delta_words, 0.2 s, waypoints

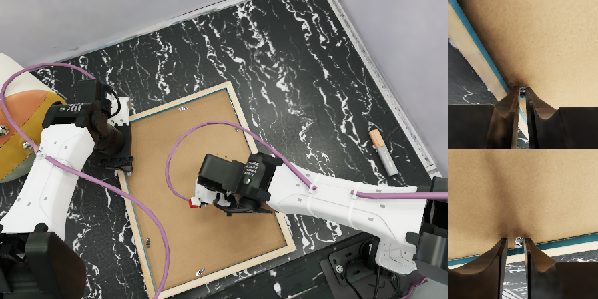R 79 709 96, -2 100 1, 0 -1 100, 19. L -236 731 184, 7 99 9, 100 -8 6, 7. Camera 757, 0 96 29, 100 0 0

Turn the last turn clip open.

R right 2 down 4 away 4 tipright 1 close 14 L right 1 down 1 away 1 tipaway 0 close 7
